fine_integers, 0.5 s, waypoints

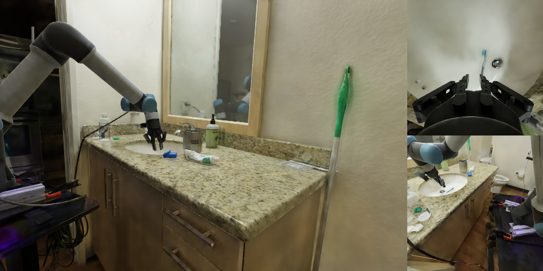R 638 -186 -17, -11 -32 -94, 89 -45 5, 29. Camera -273 -846 222, 91 39 -15, 40 -92 4
63796,-18623,-1684,24743,15072,-3929,2891

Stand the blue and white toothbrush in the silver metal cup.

65446,-23826,-8583,26076,15374,67,2899
